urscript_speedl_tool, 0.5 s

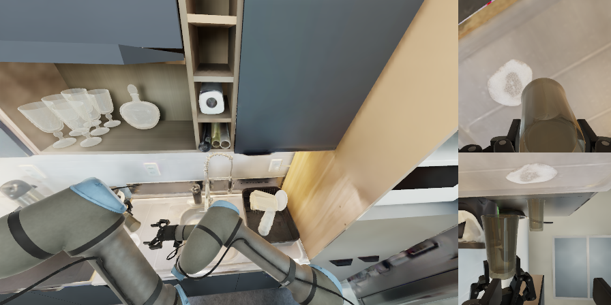R -423 877 363, -98 18 1, -1 0 -100, 87. L -576 866 443, 20 98 -2, 43 -7 90, 57. Camera 1042, 2 62 78, 100 -3 0

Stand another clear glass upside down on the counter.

speedl(in_tool([0.000, 0.000, 0.000, 0.00, 0.00, 0.00]), a=5) # right
rq_move(2) # right
speedl(in_tool([0.141, 0.101, 0.084, 0.09, 0.28, -0.01]), a=5) # left
rq_move(207) # left
